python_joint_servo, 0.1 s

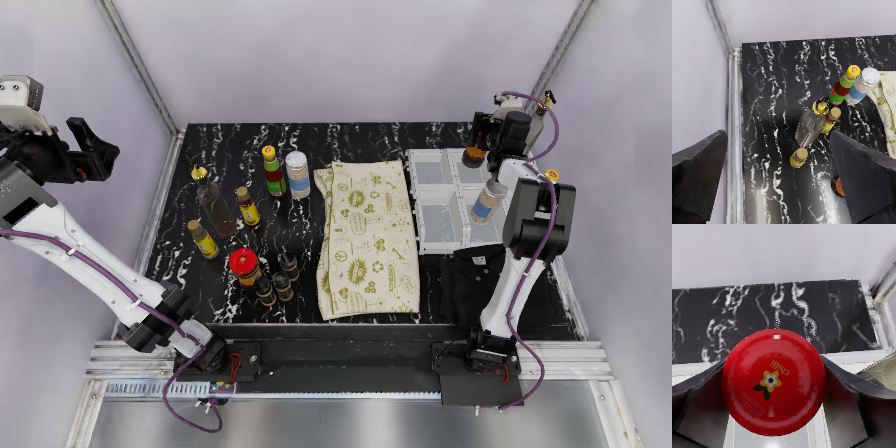R joints -11 119 83 17 -9 -2, 596 -397 150, 95 -3 -31, -3 -100 -1, 66. L joints 55 82 127 -78 57 28, 249 439 475, 95 -9 -30, -9 -100 1, 86. Camera -189 13 951, 51 1 -86, 0 -100 -1
right.servo_j([-0.193, 2.085, 1.456, 0.303, -0.160, -0.044])
right.gripper.move(0.066)
left.servo_j([0.959, 1.430, 2.220, -1.358, 0.990, 0.484])
left.gripper.move(0.086)

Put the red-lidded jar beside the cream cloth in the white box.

right.servo_j([-0.197, 2.099, 1.392, 0.355, -0.174, -0.063])
right.gripper.move(0.025)
